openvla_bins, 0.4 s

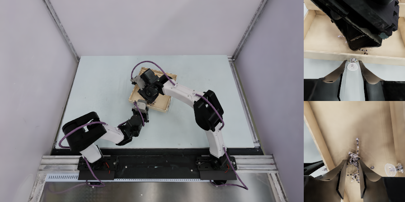R -20 -5 1004, -39 22 89, 56 -72 42, 22. L -36 39 978, 28 -73 63, 96 20 -20, 18. Camera 952, -1 -51 -86

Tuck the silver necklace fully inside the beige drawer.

111 122 131 128 128 128 20 128 128 128 128 128 128 0
